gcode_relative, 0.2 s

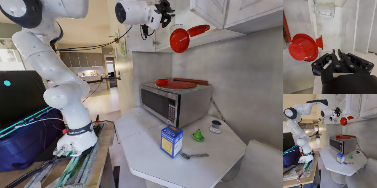R 594 96 799, 90 38 21, -19 -10 98, 19. Camera 300 -513 490, 13 95 -27, 99 -15 -4

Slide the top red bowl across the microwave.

G91 G1 X-5.2 Y-1.8 Z-26.0 A-0.1 B0.3 C1.4 S19.1
